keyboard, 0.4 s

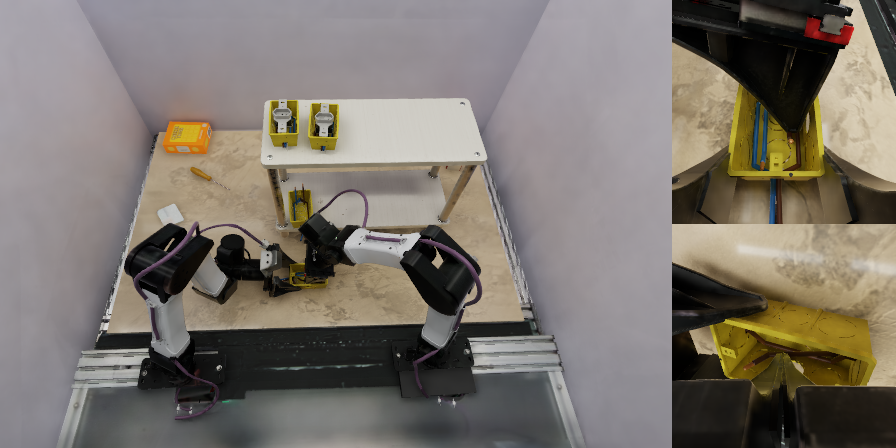R -51 948 380, -39 90 17, 92 39 5, 0. L -80 953 384, 98 19 6, 6 -2 -100, 60. Camera 983, 2 87 50, 100 -3 0

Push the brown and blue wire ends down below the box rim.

R> a1 f6 L> x41
